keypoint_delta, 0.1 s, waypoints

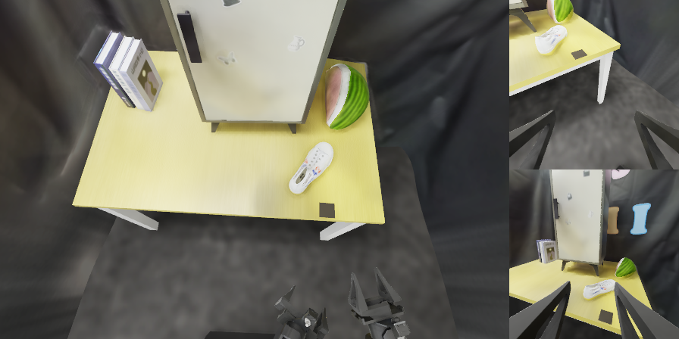R 270 676 -5, -22 -17 96, 97 0 23, 56. L 156 850 -75, 49 50 71, 82 1 -57, 99. Base. Camera 984, 0 93 37, 100 0 0

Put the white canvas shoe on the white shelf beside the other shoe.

R500500500505501501496503499 L500501500500497500500498500 B529504498
